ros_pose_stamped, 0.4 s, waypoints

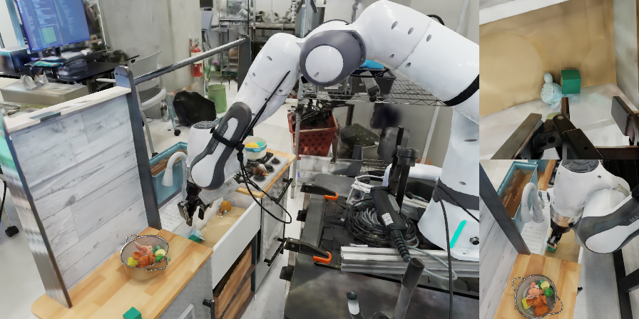R 689 -27 24, 14 0 -99, 38 92 5, 47. Camera 256 766 715, 30 -83 -47, -94 -33 0
pose: {position: {x: 0.6891, y: -0.0273, z: 0.0244}, orientation: {x: 0.196, y: 0.978, z: 0.012, w: 0.068}}
gripper: {position: 0.0474}

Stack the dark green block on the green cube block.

pose: {position: {x: 0.7018, y: -0.0394, z: -0.0505}, orientation: {x: 0.207, y: 0.976, z: 0.012, w: 0.071}}
gripper: {position: 0.0467}
